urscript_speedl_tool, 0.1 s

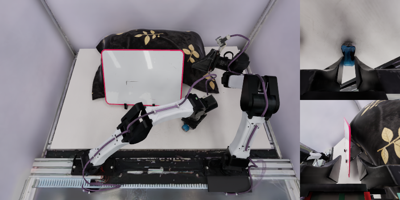R 198 644 560, -95 -8 32, 20 62 76, 45. L 171 833 317, 16 97 18, 70 1 -71, 27. Camera 855, -3 87 49, 100 3 0

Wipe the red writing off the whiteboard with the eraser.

speedl(in_tool([0.000, 0.000, 0.000, 0.00, 0.00, 0.00]), a=5) # right
rq_move(121) # right
speedl(in_tool([-0.003, -0.015, 0.016, -0.01, -0.01, -0.04]), a=5) # left
rq_move(182) # left
